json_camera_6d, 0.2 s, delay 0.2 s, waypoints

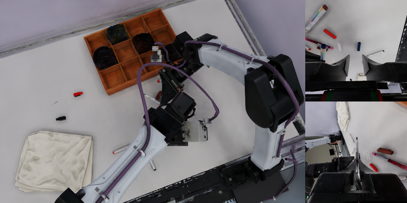R 35 -3 697, -74 59 31, 24 -20 95, 9. L 35 107 682, 21 25 95, -2 97 -25, 41. Camera 755, 0 -27 -96
{"right": {"position": [0.035, -0.003, 0.697], "rotation": [-0.628, -0.778, -0.010, 0.237, -0.204, 0.950], "gripper": 0.009}, "left": {"position": [0.035, 0.107, 0.682], "rotation": [0.977, -0.039, -0.209, -0.015, 0.968, -0.250], "gripper": 0.041}}

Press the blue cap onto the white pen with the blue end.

{"right": {"position": [0.030, -0.001, 0.701], "rotation": [-0.626, -0.780, 0.018, 0.249, -0.177, 0.952], "gripper": 0.000}, "left": {"position": [0.039, 0.114, 0.680], "rotation": [0.967, 0.049, -0.252, -0.115, 0.960, -0.257], "gripper": 0.042}}
